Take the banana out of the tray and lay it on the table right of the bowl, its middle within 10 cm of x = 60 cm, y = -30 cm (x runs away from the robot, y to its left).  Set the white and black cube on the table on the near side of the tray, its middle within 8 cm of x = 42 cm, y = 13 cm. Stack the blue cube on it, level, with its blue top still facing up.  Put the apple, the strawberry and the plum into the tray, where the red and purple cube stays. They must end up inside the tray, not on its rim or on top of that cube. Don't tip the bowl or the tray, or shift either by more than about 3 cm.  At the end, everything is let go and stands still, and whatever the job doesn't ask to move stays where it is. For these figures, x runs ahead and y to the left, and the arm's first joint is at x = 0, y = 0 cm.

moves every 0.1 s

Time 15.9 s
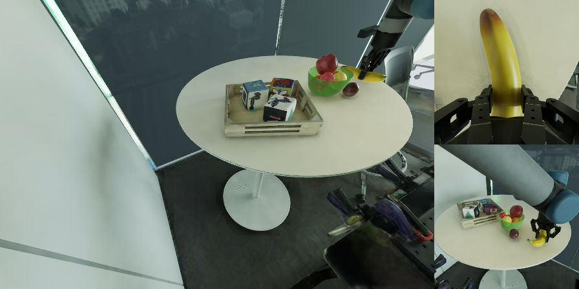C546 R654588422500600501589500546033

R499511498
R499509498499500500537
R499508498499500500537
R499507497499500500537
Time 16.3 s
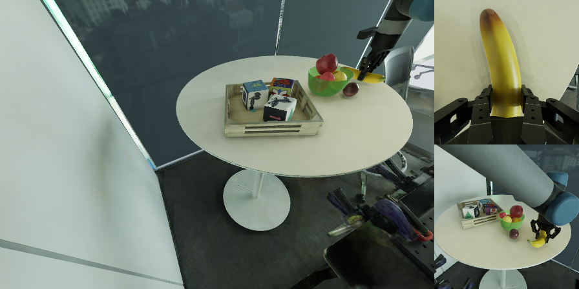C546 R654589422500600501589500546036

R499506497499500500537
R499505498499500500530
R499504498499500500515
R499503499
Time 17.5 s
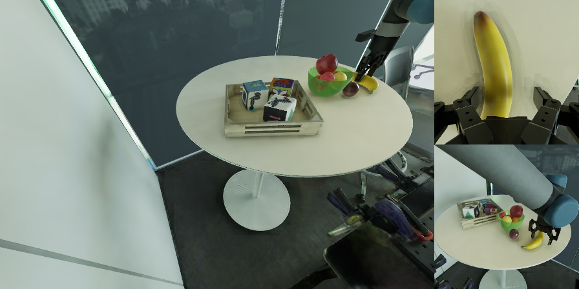C546 R653591421500600499589500546070

R496462498501500500515
R492448497501499500515
R477442489501498500515
R463440482501496500515
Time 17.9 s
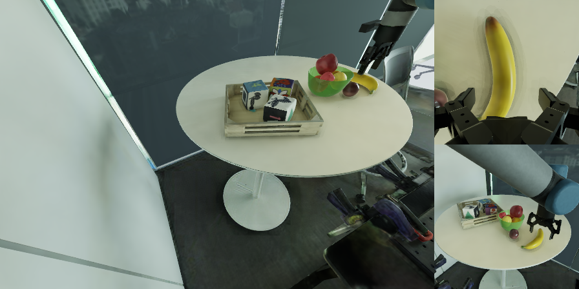C546 R651581420500600499589500546084

R450441476501494500500
R442443471501493500500
R437445467501492500500
R435447466501492500500
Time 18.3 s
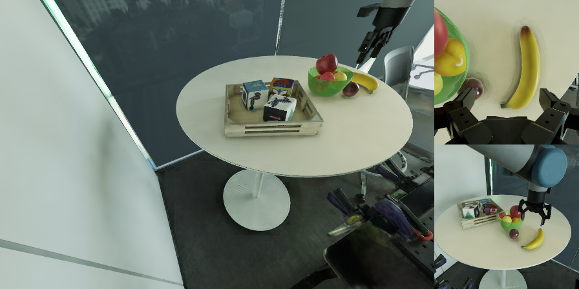C546 R638568414500600499586500551085

R440452468501492500500
R445457470500493500500
R456465476500495500500
R465472481500496500500
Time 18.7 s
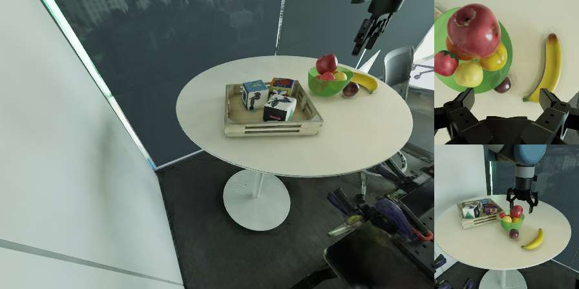C546 R625558407500600499583500556085

R477481487
R486487492
R493492495
R497495498
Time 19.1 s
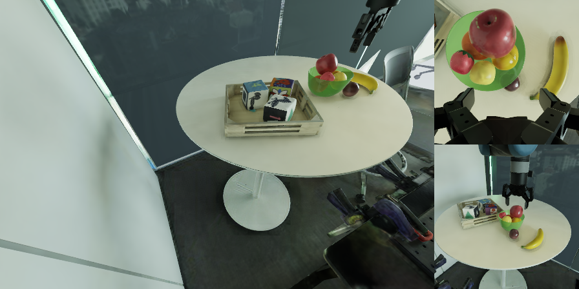C546 R621555404500600499582500557085

R499497499
R499498499
R499498500
hold
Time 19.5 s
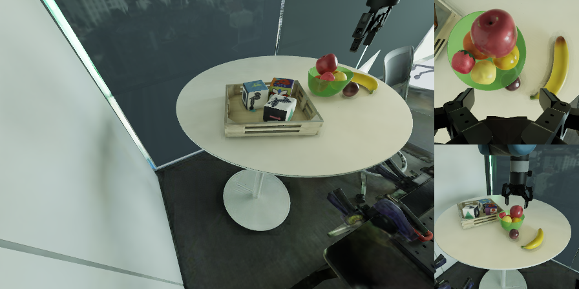C546 R621554404500600499582500557085

hold
R489502498500499500500
R458508490500496500500
R416516477500492500500
R372525457500487500500
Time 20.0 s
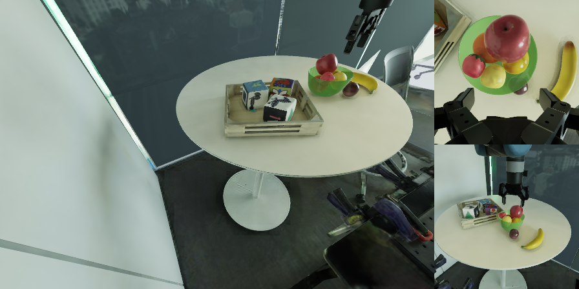C546 R612555402500600500580500560085

R387523461500489500500
R366528442500486500500
R400522453500490500500
R385526435500488500500
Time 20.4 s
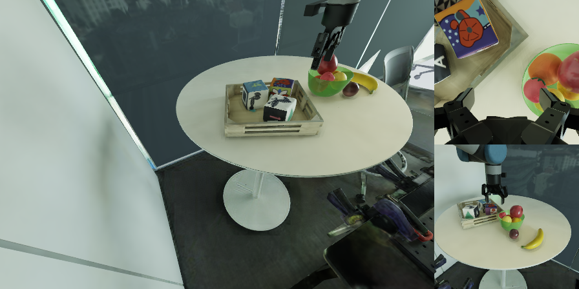C546 R582561391500600500574500568085

R414520449500491500500
R403524433500489500500
R406524427500489500500
R418522433500490500500
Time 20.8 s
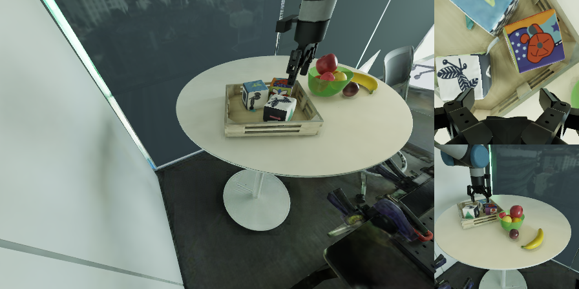C546 R559566376500600500567500574085

R441517449500493500500
R464512467499495500500
R481508482
R491506492
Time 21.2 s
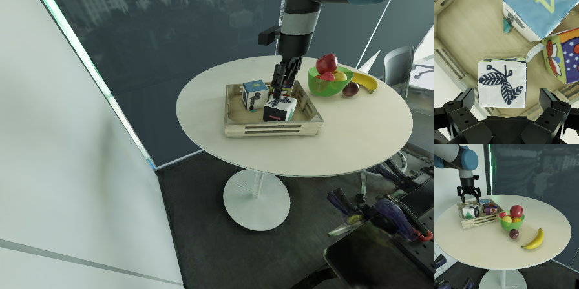C546 R548568366500600500564500577085

R496505496
R498504499
R499503500
R500502500
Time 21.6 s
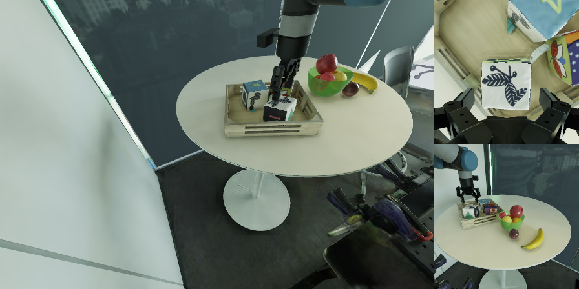C546 R547569365500600499563500578085

hold
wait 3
R500505500501502500500
R499511500
R499514500501503500500
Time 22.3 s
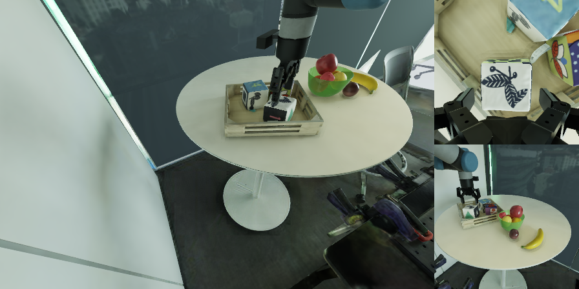C546 R547570365500600500564500577085

R499518499
R499521499
R499523499
R500525499
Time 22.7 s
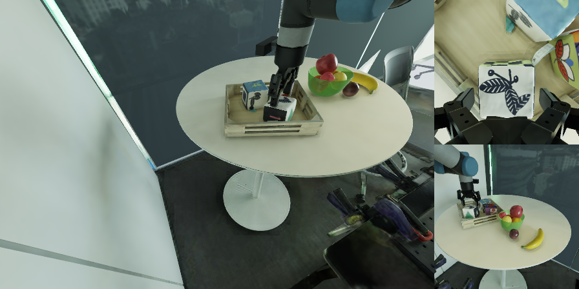C546 R546575365500600500565500576085

R500526499
R500525499
R500521499
R500516499
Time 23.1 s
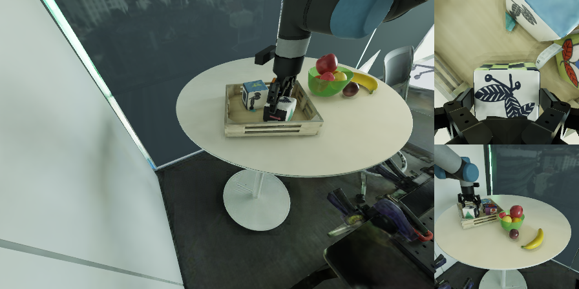C546 R546580365500600500565500576085

R500512499
R500508499
R500506499500500500460
R500504499500500500460
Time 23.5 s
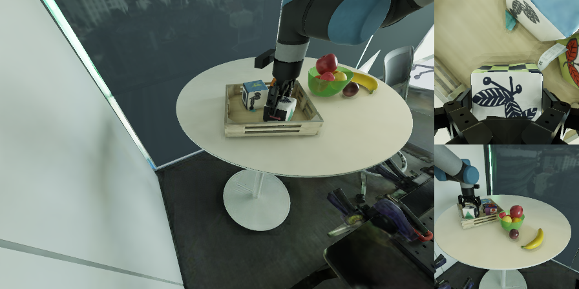C546 R546583365500600500565500576085

R500502499500500500460
R501502499
R501501499500500500460
R501501499500500500460
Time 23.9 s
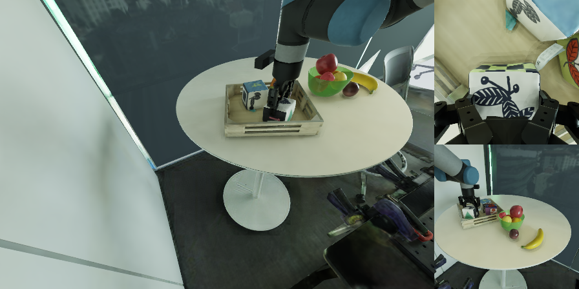C546 R546583365500600500565500576067

R500501499500500500460
R500500500500500500460
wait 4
R500490500
R500479500
R501461499
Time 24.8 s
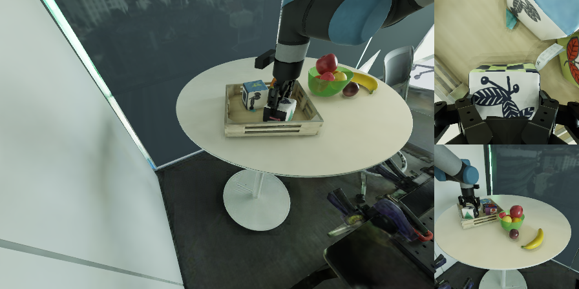C546 R547582365500600500565500576067

R501444499
R508435485500495500490
R514431471500490500490
R519437461500486500490
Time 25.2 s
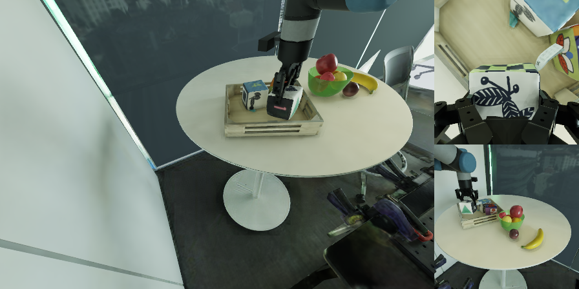C546 R548569362500600499563500578067

R521445456501484500490
R519458460501485501490
R516468466501487501490
R511478477501491500490
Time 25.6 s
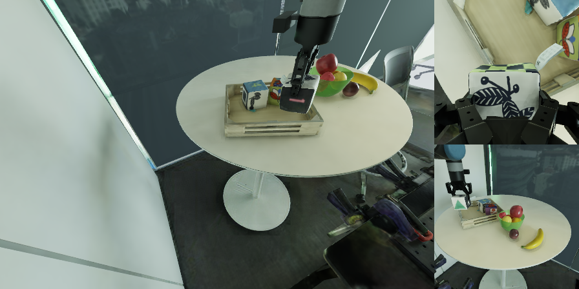C546 R553558352500600500553500585067

R507486486500494500490
R504491492500497500490
R502494496
R501496498
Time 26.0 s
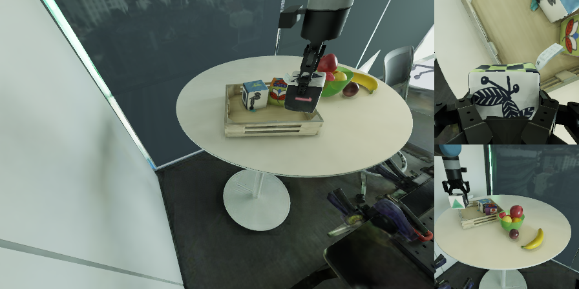C546 R554556350500600499550500587067

R500497499
R500497500
hold
hold
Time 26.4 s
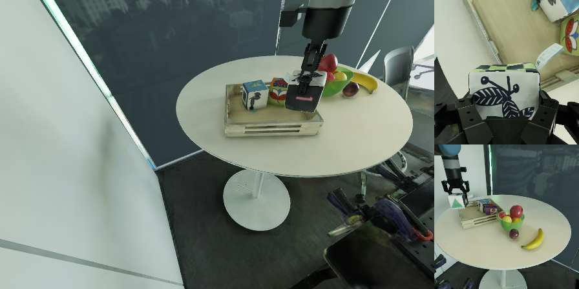C546 R554555349500600499550500587067

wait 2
R502503496500497500490
R508512483500489500490
R516524466500477500490
R525536447500467500490
R531544435500459500490
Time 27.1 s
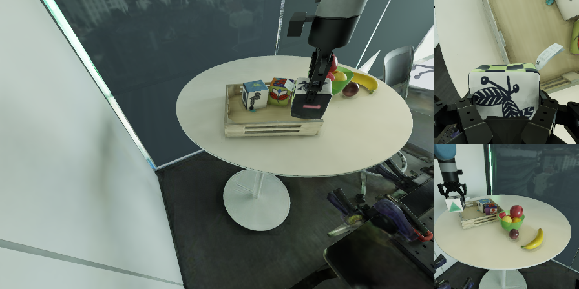C546 R557560343500600500536500593066

R532546432500458500490
R528539441500465500490
R520528458500475500490
R513518474500485500490
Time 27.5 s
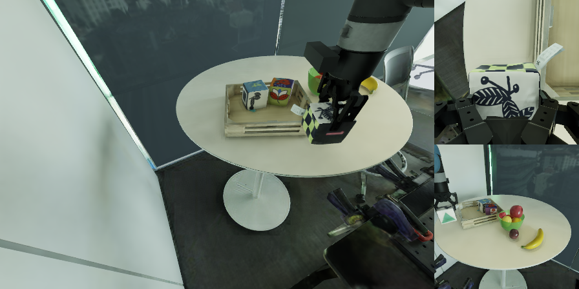C546 R564569329500600500507500600066

R507510486500492500490
R503506493500496500490
R502503496
R501502498
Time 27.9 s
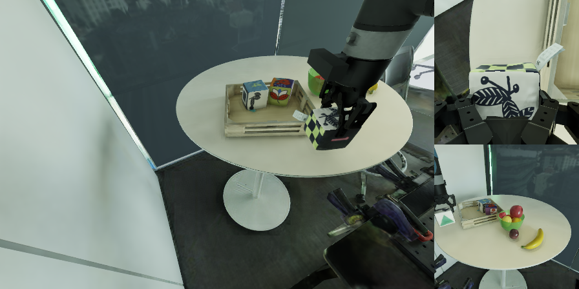C546 R565570326500600500502500600067

R500502498
hold
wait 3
R500506501
R500512501
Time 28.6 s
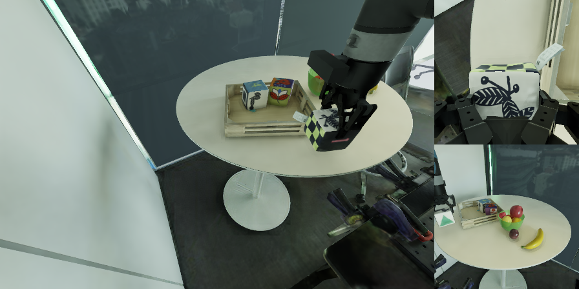C546 R565571326500600500501500600067

R500514501
R500518500
R501521500
R501523500
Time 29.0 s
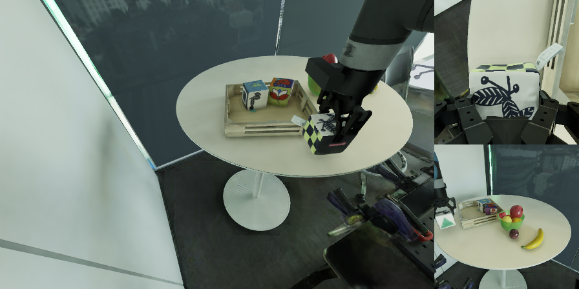C546 R565575326500600500501500600067

R501525500
R501525500
R500521500
R500517500
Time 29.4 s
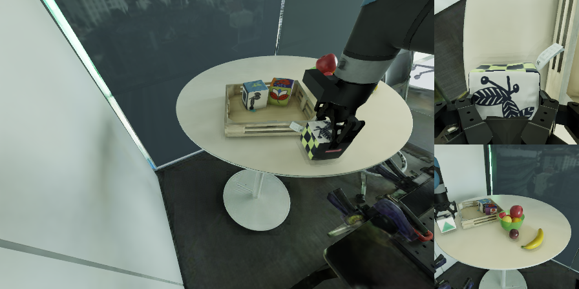C546 R565580326500600500501500600067

R500512500
R501509500
R501506500500500500518
R501504500500500500518
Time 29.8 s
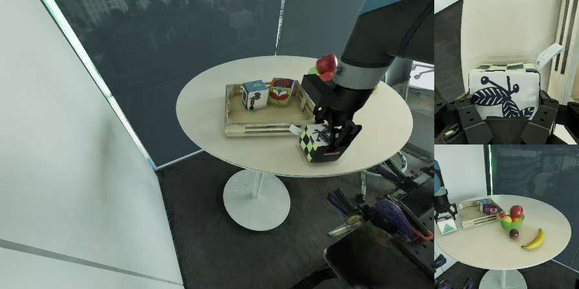C546 R565583326500600500501500600067

R501502500500500500518
R500501501500500500518
R500501501500500500514
hold
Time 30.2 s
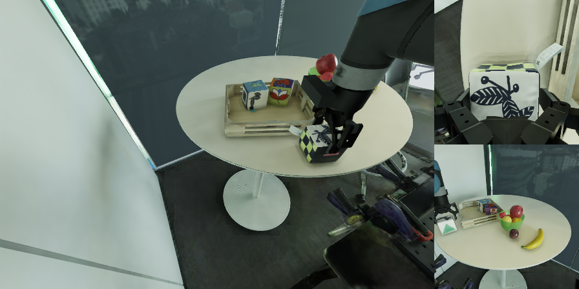C546 R565583326500600500501500600084

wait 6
R500490500
R500481500
R498466503
R497453507
R490447522500499500500
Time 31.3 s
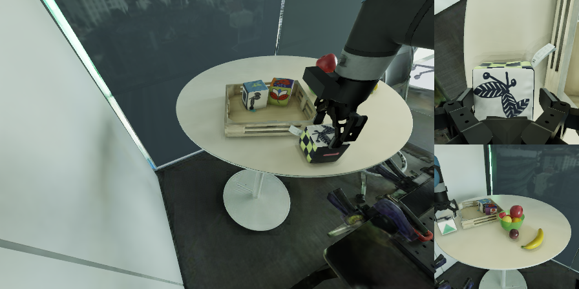C546 R565577327500600500501500600084

R484445535500497500500
R480450541500496500500
R479456544500496500500
R482466538500496500500
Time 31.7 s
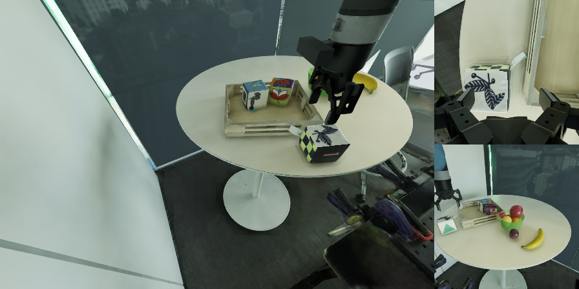C546 R561565335500600500499500600084

R485474531
R490483521
R494489513
R497494507
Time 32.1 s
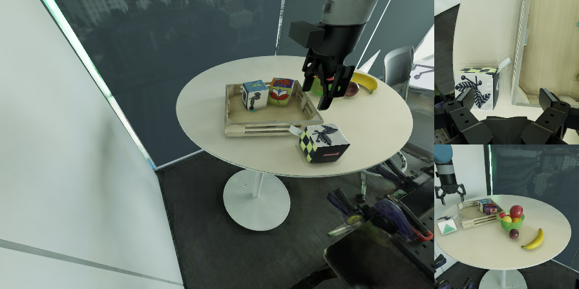C546 R558560341500600500497500600084

R498497503
R499498502
hold
hold
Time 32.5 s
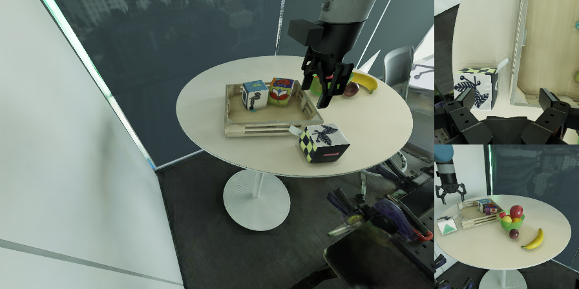C546 R558560342500600500497500600084

hold
R497499506
R488498523500499500500
R476498548500497500500
R463500576500496500500
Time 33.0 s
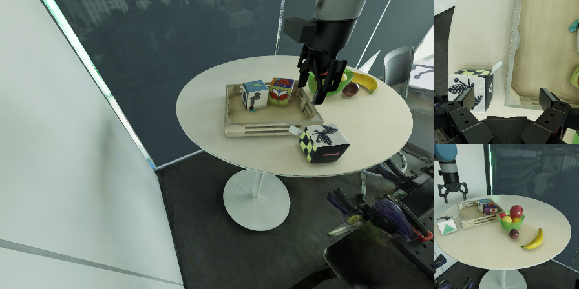C546 R555559347500600500496500600084

R452505600500494500500
R445513616500494500500
R456513594500495500500
R456521595500495500500
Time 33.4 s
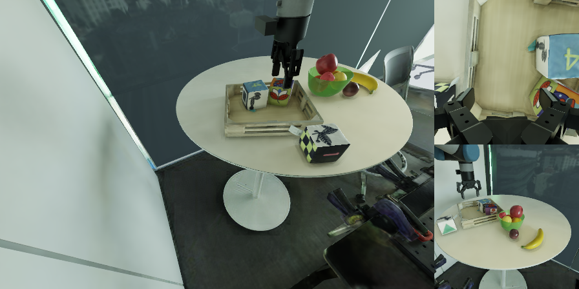C546 R544561371500600500491500600084

R458526589500495500500
R461529583500495500500
R469527567500496500500
R479520546
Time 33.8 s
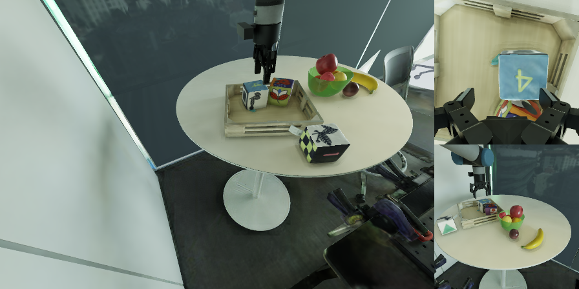C546 R534567391500600500487500599084

R488514527
R494508514
R497504506
R499502503
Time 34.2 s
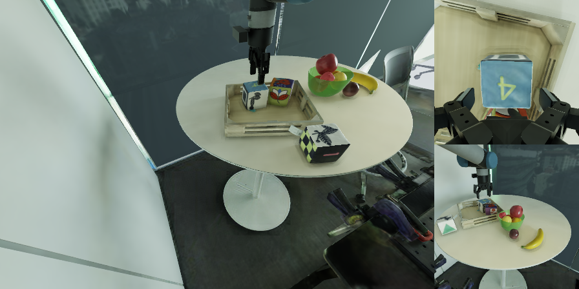C546 R532569396500600500486500599084

hold
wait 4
R499506498
R497512497
R496515497
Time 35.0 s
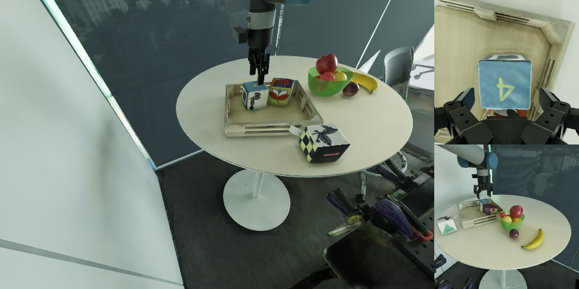C546 R532570396500600500486500599084

R496520497
R497522497
R498524497
R498526497
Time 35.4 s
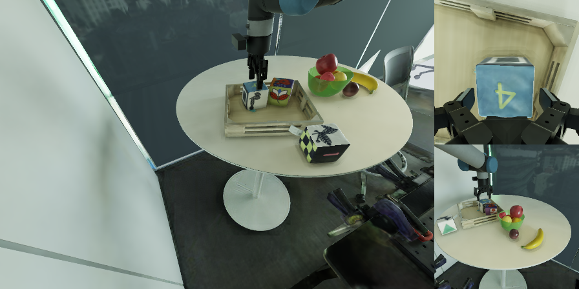C546 R531575396500600500486500599084

R499526497
R499526498
R499522498
R499518498
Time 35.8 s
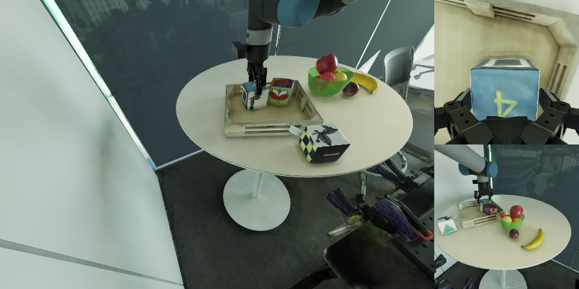C546 R531580396500600500486500599084

R499513498
R499509497
R499506497500500500460
R499505497500500500460
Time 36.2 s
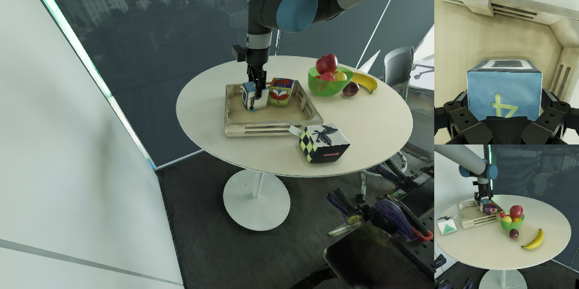C546 R531582396500600500486500599084

R499503497500500500460
R499503498
R499502498500500500460
R499502498500500500460
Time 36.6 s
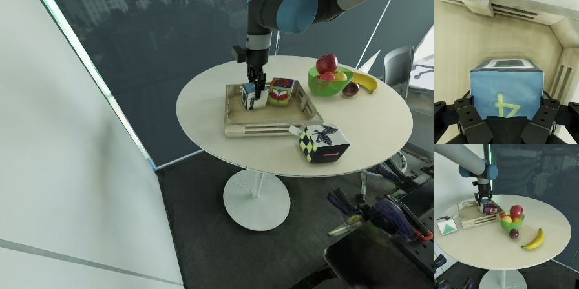C546 R531583396500600500486500599068

R500502498500500500460
R500501498500500500460
R500501498
R500501498
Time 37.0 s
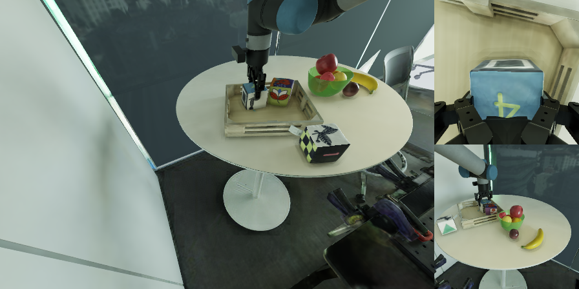C546 R531583396500600500486499599068

R500501498
R500501498
R500492498
R500483498
R500466498
R500450499
R501435497
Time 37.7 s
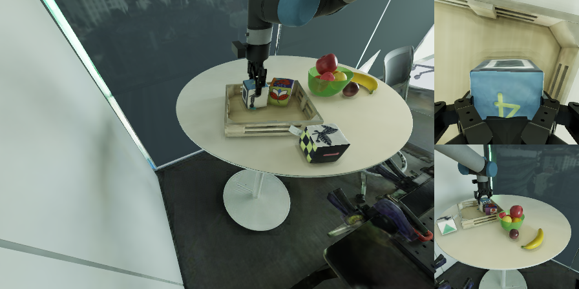C546 R531577395500600500486500599068

R502425495
R509426481500501500490
R516430467500503500490
R520440460500504500490
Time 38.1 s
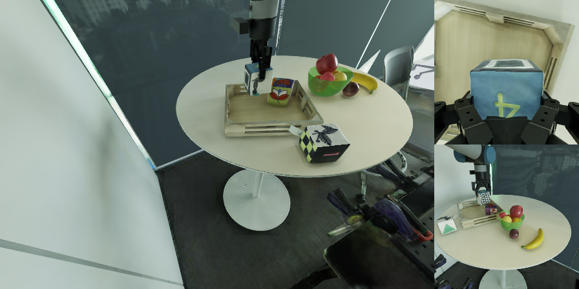C546 R533561392500600499487501599068

R521449456501504500490
R519461462501504500490
R515470468501503500490
R510480478
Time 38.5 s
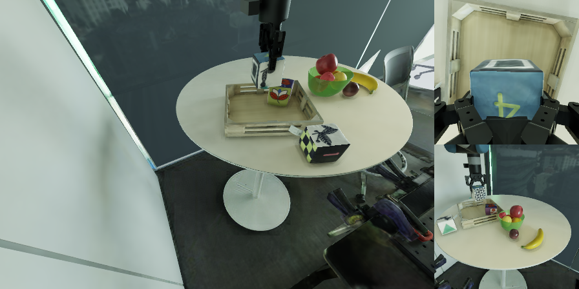C546 R537552382500600500490500600068

R507487486
R504491492
R502494496
R501495498
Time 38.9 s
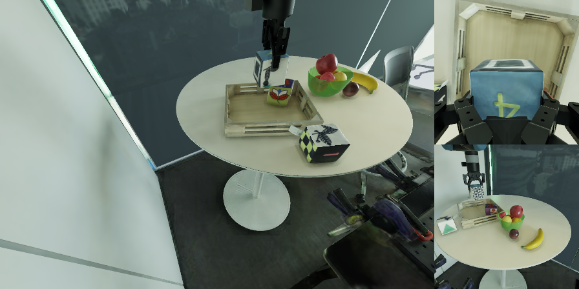C546 R539550380500600500491500600068

R501496499
R501497499
R501498499
hold
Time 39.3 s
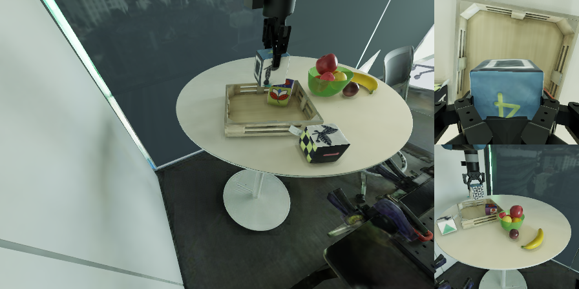C546 R539549380500600500491500600068

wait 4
R502500495
R509500480500501500490
R521501457500503500490
R533504431500504500490
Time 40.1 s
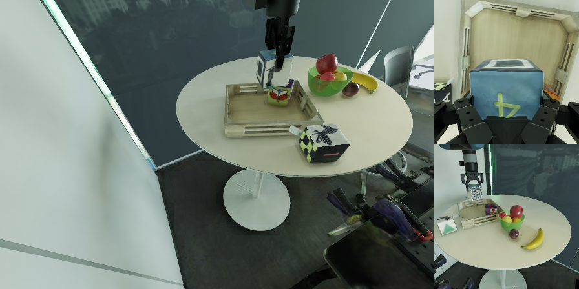C546 R541549375500600500492500600068

R546509407500506500490
R555516389500506500490
R545515410500505501490
R547521405500505501490
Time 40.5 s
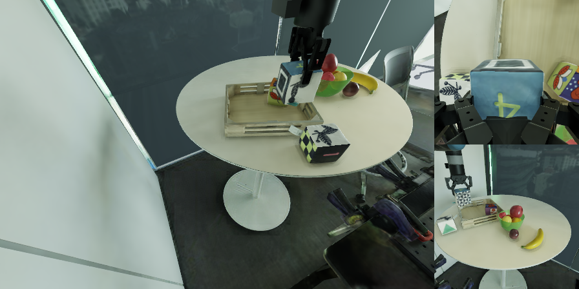C546 R552552352500600500496500600068

R546526408500505501490
R544528412500505500490
R536526427500504500490
R525519449500503500490
